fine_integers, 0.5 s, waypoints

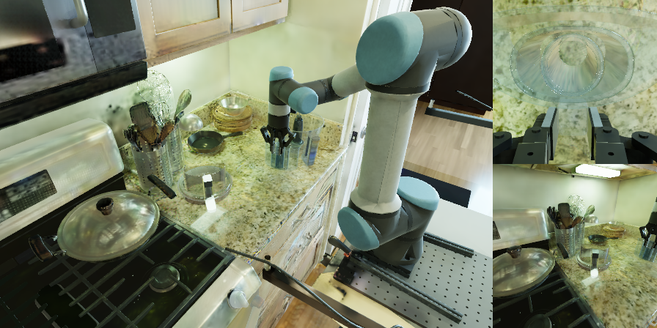R 480 -78 116, -1 0 -100, -97 -23 1, 21. Camera -47 757 755, 51 -63 -59, -78 -63 0
48024,-7769,11582,24584,-19478,-39,2113

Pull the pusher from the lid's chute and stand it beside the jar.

47999,-7929,10843,24583,-19479,-39,3997
